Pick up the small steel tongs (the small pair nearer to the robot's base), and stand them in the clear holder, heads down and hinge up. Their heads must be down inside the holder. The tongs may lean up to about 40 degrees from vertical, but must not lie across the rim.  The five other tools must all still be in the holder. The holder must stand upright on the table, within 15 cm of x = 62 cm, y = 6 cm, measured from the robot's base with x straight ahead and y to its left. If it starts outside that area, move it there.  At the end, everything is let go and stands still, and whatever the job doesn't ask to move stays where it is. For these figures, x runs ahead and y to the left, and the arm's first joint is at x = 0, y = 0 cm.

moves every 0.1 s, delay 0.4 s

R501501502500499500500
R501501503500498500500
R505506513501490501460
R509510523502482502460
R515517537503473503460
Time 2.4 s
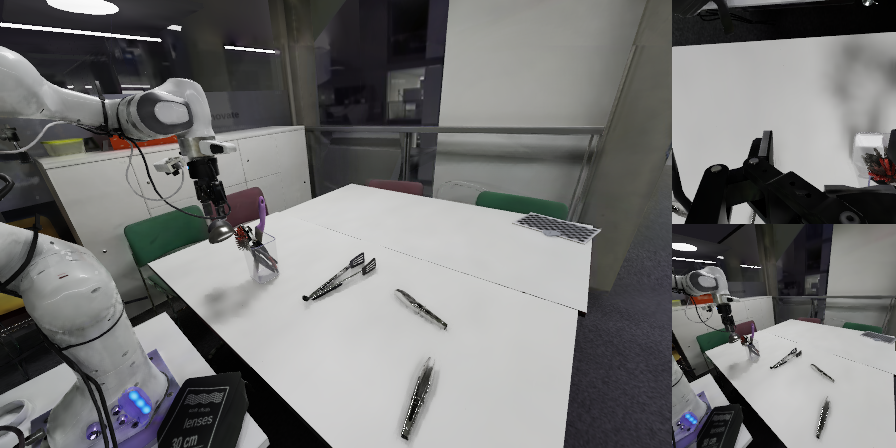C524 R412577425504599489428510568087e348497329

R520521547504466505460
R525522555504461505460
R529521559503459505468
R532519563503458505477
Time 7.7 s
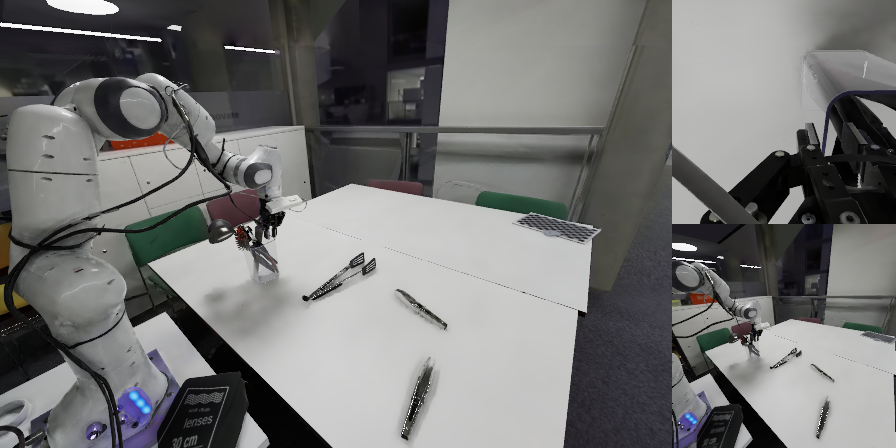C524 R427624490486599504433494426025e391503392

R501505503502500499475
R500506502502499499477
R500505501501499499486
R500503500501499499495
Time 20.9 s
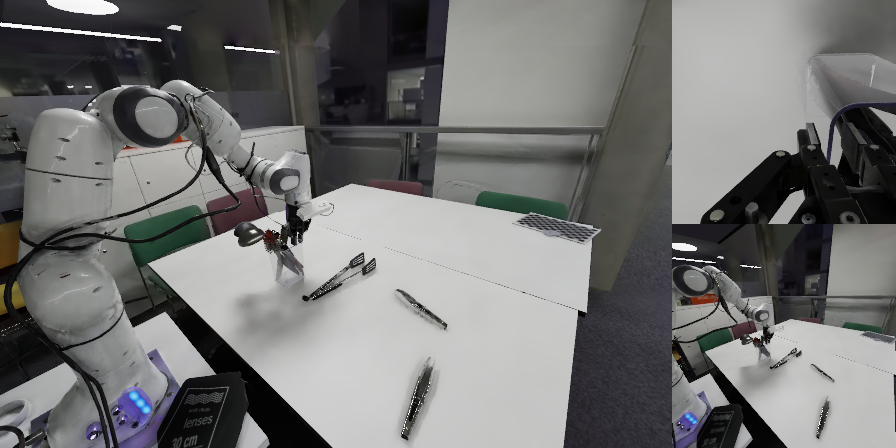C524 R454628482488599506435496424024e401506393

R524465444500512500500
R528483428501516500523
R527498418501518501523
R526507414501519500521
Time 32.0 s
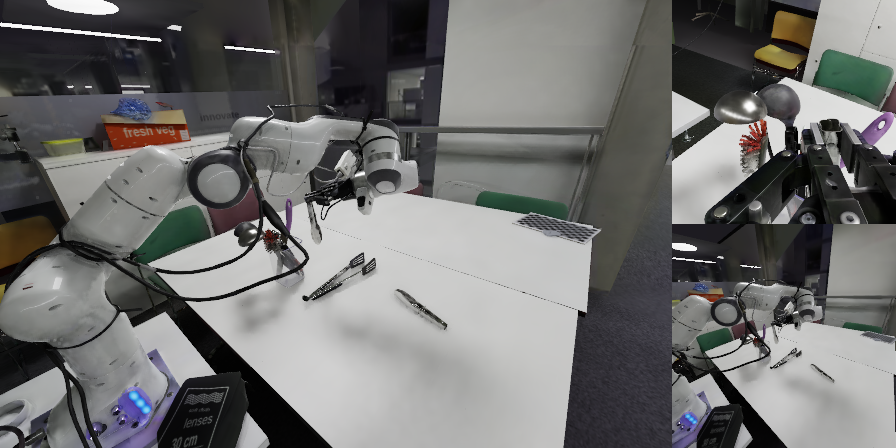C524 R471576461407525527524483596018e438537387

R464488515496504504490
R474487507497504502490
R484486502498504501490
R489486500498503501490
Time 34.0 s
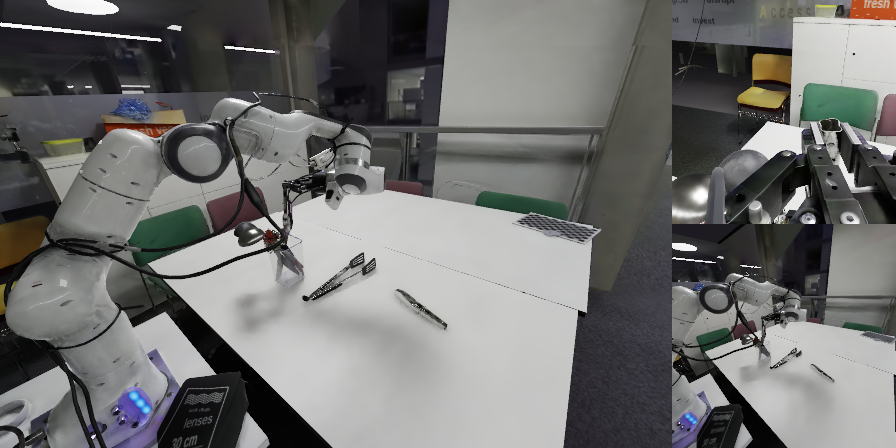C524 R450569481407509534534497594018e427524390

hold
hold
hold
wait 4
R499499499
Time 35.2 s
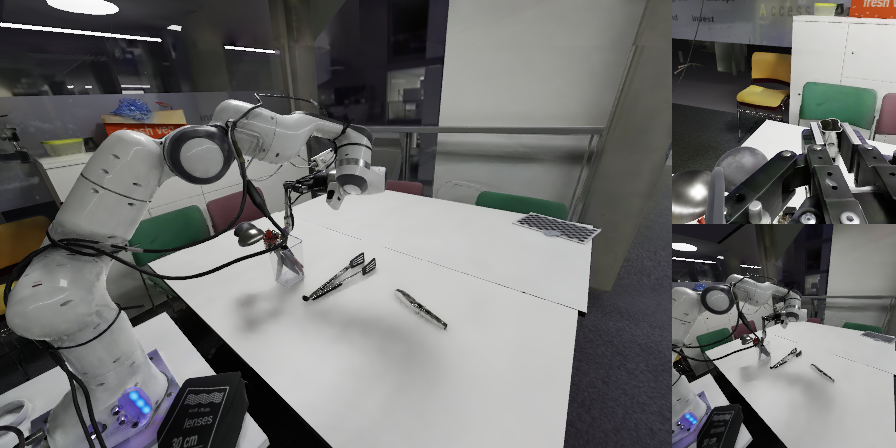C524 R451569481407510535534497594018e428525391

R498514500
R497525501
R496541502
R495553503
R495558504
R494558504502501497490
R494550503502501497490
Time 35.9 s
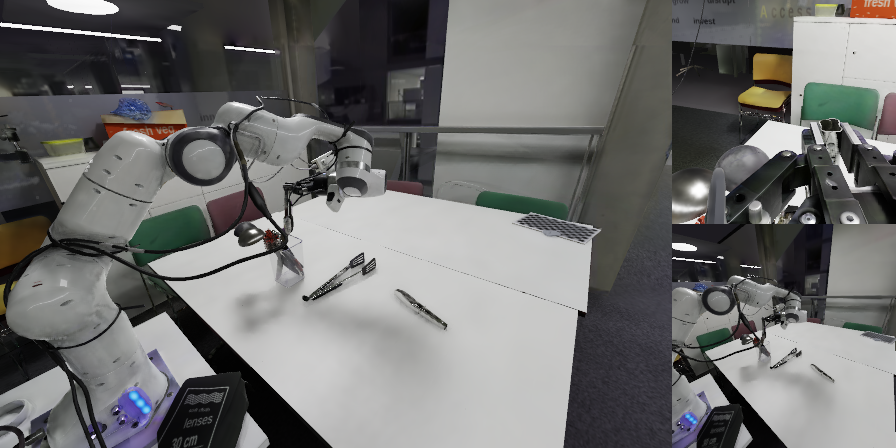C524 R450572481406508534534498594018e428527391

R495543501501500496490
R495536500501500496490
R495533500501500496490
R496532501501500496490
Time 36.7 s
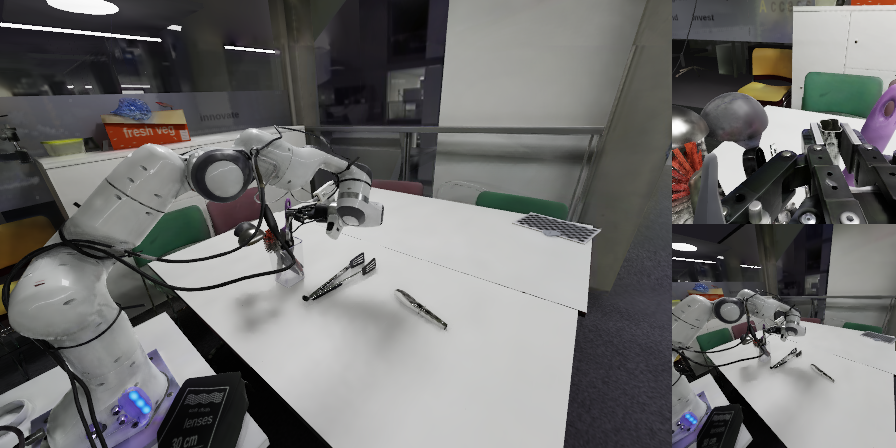C524 R448597483406507534534499594018e432537396

R496535501501500496490
R496533500501499496490
R497531500501499496490
R498525500501499496490
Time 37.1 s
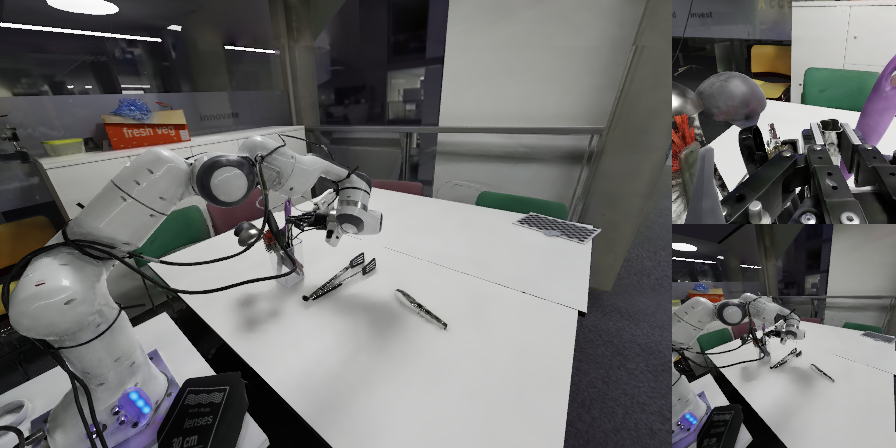C524 R448604484406507535535499594018e433540397

R499519499501499496490
R499515499501499496490
R499512499501499496490
R499512499501499496490
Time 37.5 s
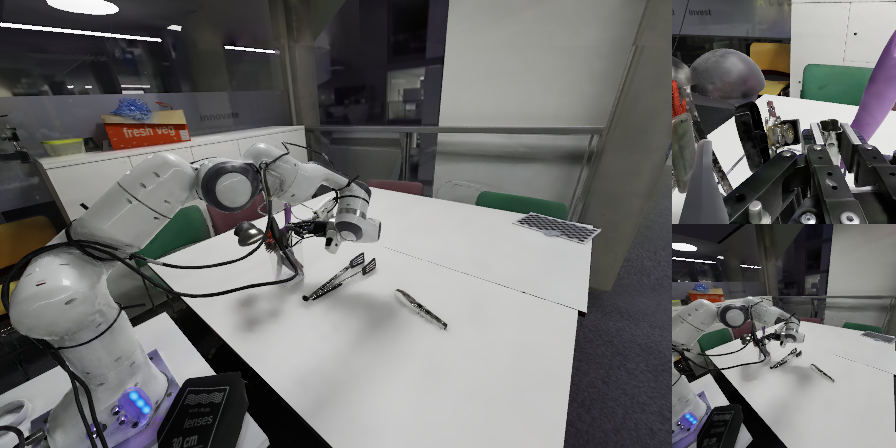C524 R447611484406506535535498594018e434543398

R499511499501500496490
R500510500500500496490
R501507499
R501503499
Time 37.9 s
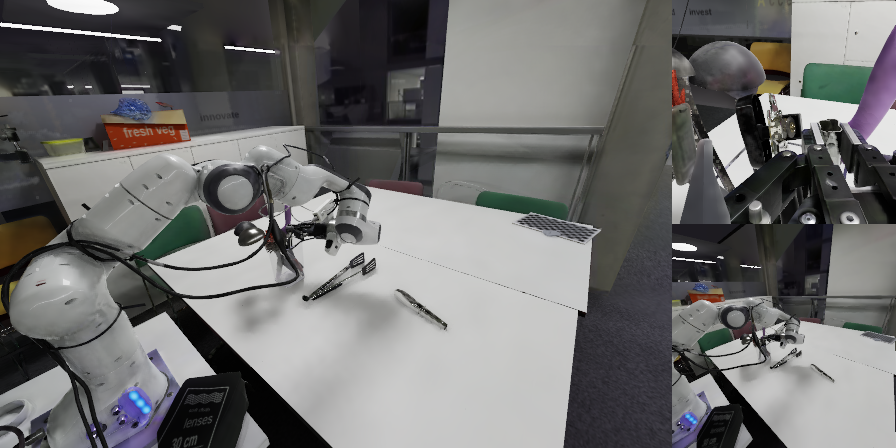C524 R446612484406506535534498594018e434544399

hold
hold
hold
hold
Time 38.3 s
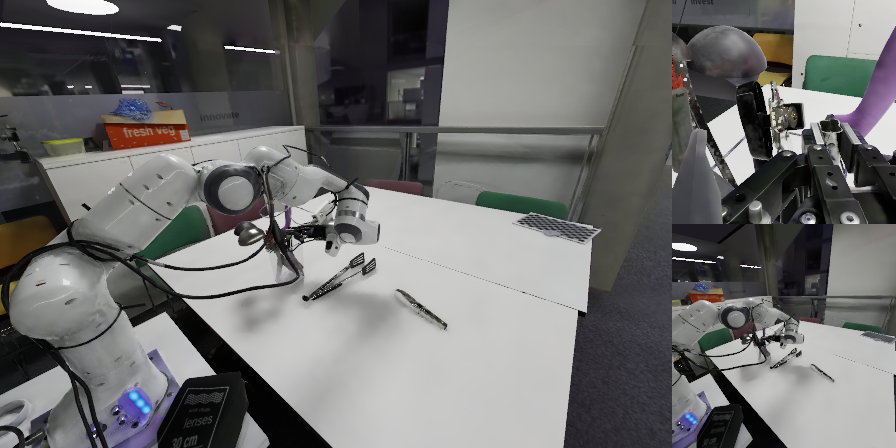C524 R446615484406509534533497594018e434544399

hold
hold
hold
hold
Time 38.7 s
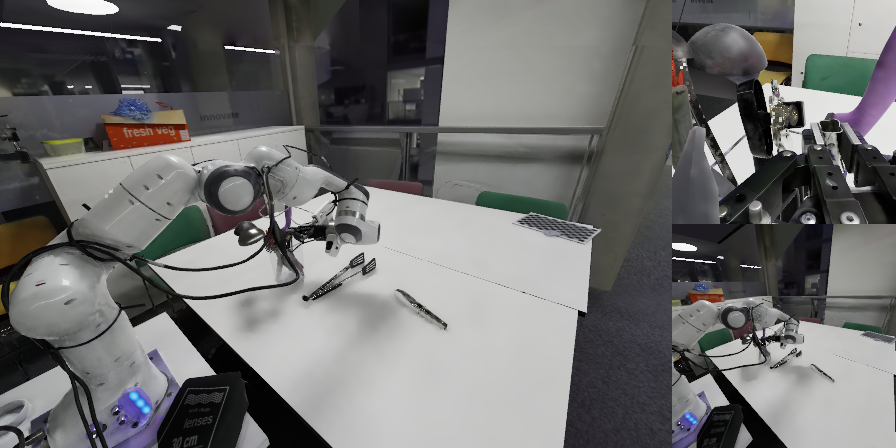C524 R446615484406510534534497594017e434544399

R499499500500500501524
R499499500500500501524
R499499500500500501523
R499498499500500501516
R500497500500500501507
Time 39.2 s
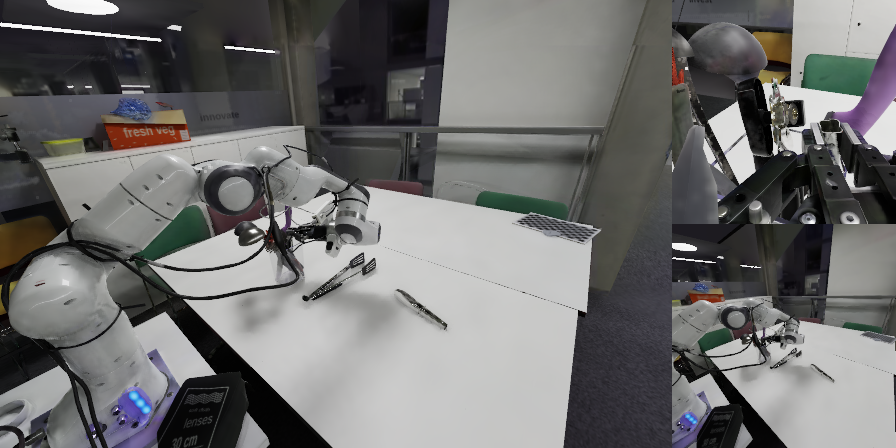C524 R446616484407510534534497594017e434544399

R500496499
R507491497
R513486495
R525475490499499498500
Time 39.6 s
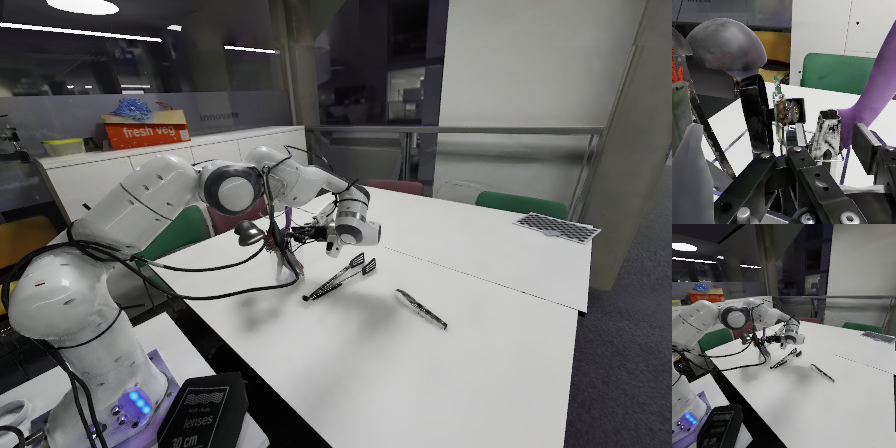C524 R447616484407510535535497594041e434544398

R534466487498499496500
R542456483495498490500
R545450480492497486500
R541451481491497484500
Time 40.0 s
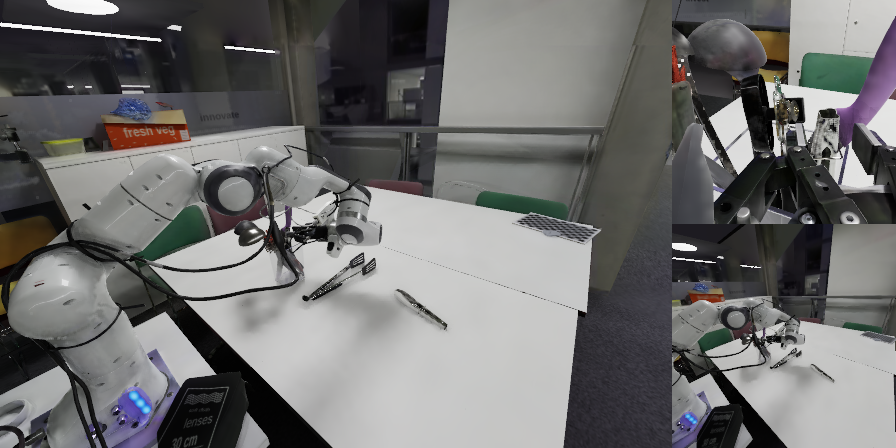C524 R449615483407510536536496593041e435544397

R534455484491497484500
R521470489492497488500
R510483493494497493500
R503494496495497498500
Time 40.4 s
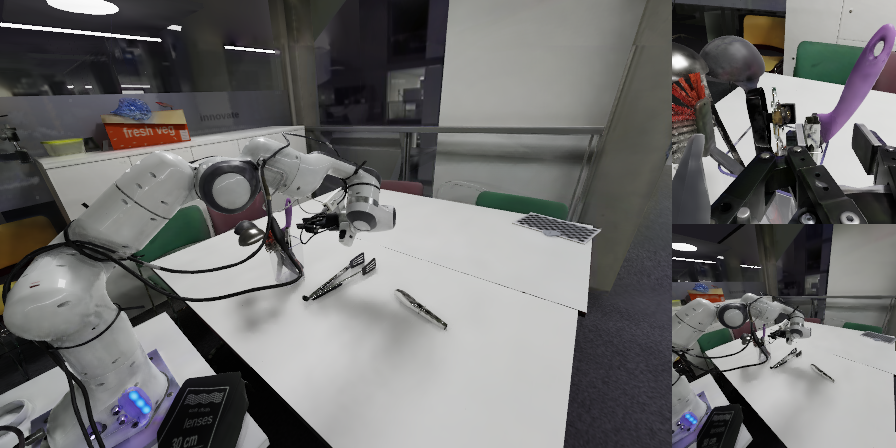C524 R461604479409520537537494593041e436541394

R499501498496497500500
R498502498496497501500
R498502498497497501500
R498501499497497501500
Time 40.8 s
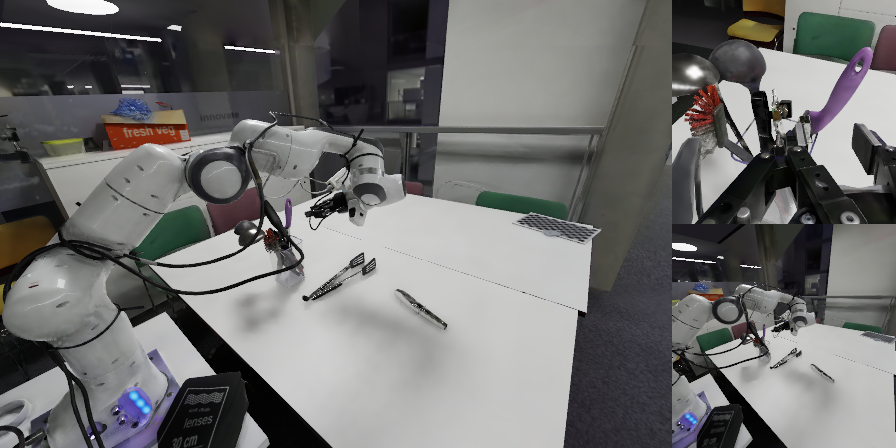C524 R469594476413533536536494593041e435536391

R499501499497497500500
hold
hold
hold
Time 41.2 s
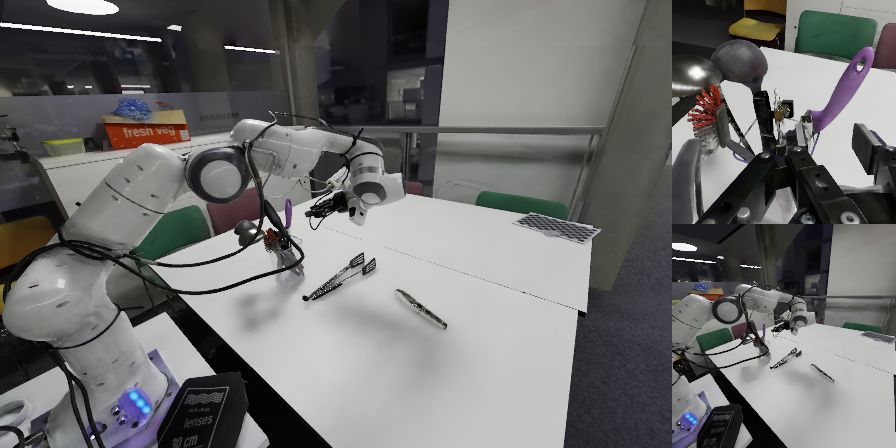C524 R469594476413534535535495593041e435536392

hold
hold
hold
hold
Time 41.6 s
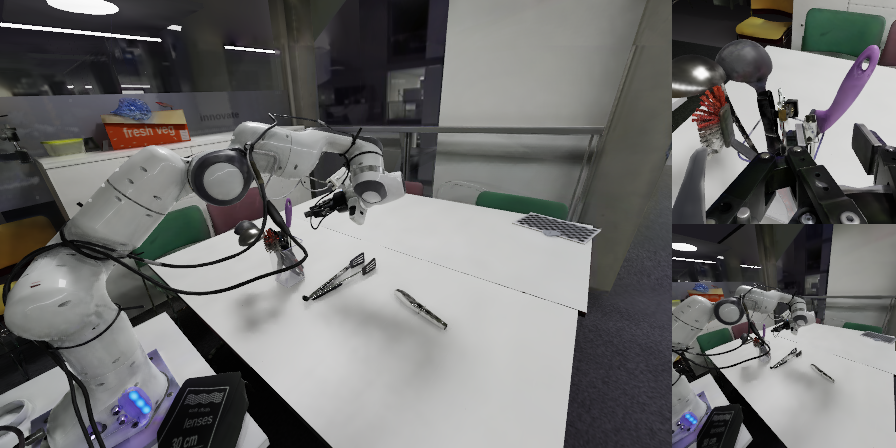C524 R468594476412535532533497594041e435537393

hold
hold
hold
hold
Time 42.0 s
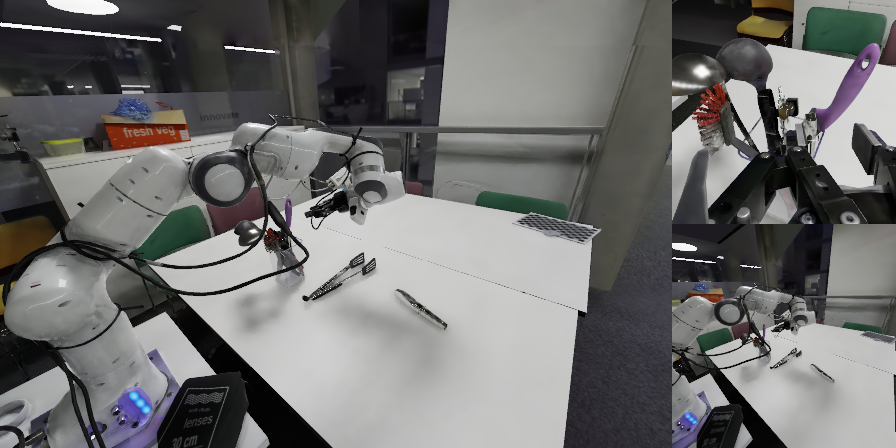C524 R469595476412535532533497594041e435538393

hold
hold
hold
hold
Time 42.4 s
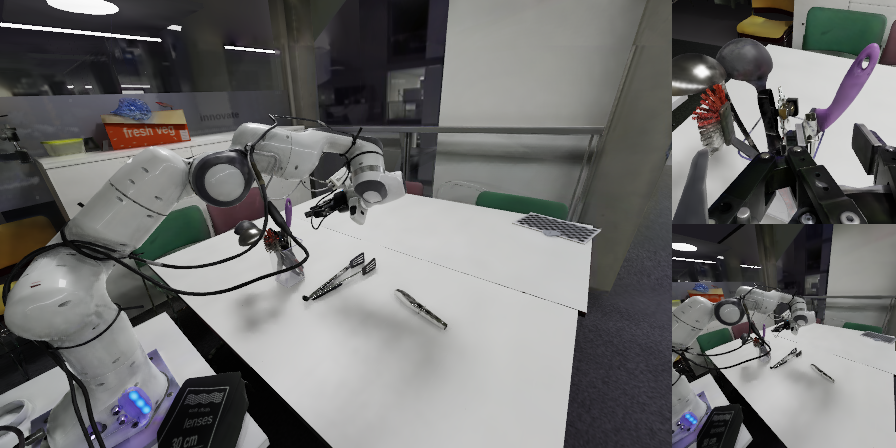C524 R469595476412535532533497594041e435538393

hold
hold
hold
hold
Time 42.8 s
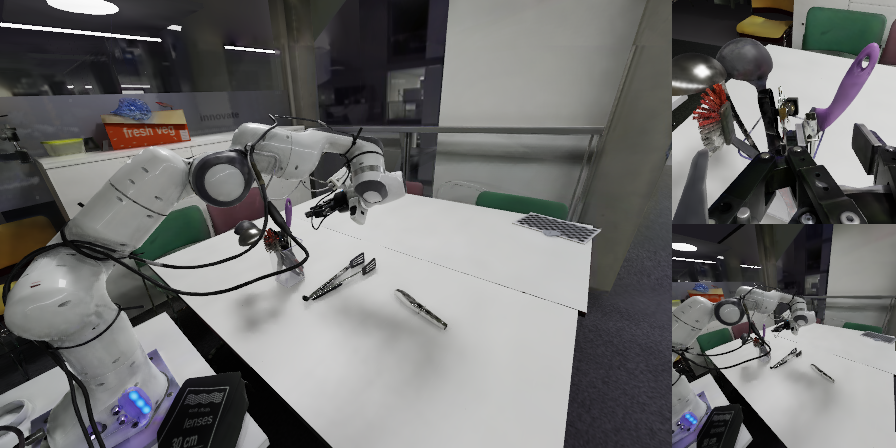C524 R469595476412535532533497594041e435538393

done
